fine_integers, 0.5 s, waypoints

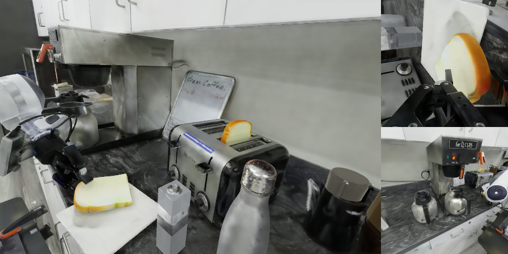R 282 -8 42, 22 -82 -52, -15 50 -85, 50. Camera 123 -470 387, 74 57 -35, 63 -77 9
28211,-821,4190,-3670,26147,-14662,5000

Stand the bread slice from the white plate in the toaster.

28286,-1534,3441,-3710,26229,-14277,5049
